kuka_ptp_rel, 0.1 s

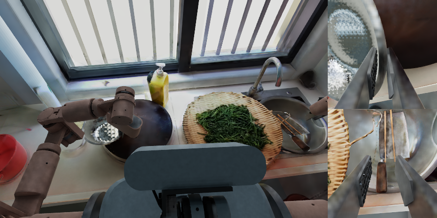R joints -42 9 62 -88 82 94 3, 445 -670 153, 28 0 -96, -2 -100 -1, 29. L joints 5 89 -15 -97 -78 119 -61, 405 212 145, 15 22 -96, -50 -83 -27, 10. Camera -38 33 869, 62 -2 -78, -4 -100 -2

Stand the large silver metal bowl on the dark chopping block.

R: GRIP(29.5)
L: PTP_REL {A1 -0.04, A2 2.71, A3 0.50, A4 1.07, A5 1.51, A6 -0.26, A7 3.58}
L: GRIP(0.0)
